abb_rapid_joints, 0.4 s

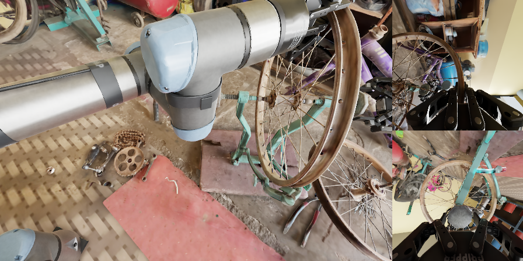R joints -86 -128 -52 -182 169 -27, 590 -274 404, -26 97 1, -88 -23 -41, 76. L joints -123 -103 -85 6 81 -89, 545 -103 615, 75 -66 -4, 2 -4 100, 17. Camera 152 4 751, 54 19 -82, 33 -94 -1
T_ROB_R: MoveAbsJ [-85.6,-128.0,-51.9,-182.3,169.4,-27.0], vmax, fine, tool0;
T_ROB_R: g_MoveTo 75.5;
T_ROB_L: MoveAbsJ [-122.7,-103.5,-84.6,5.6,81.1,-88.7], vmax, fine, tool0;
T_ROB_L: g_MoveTo 17.4;

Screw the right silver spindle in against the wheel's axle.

T_ROB_R: MoveAbsJ [-85.6,-127.9,-52.1,-182.5,169.5,6.2], vmax, fine, tool0;
T_ROB_R: g_MoveTo 21.7;
T_ROB_L: g_MoveTo 0.2;
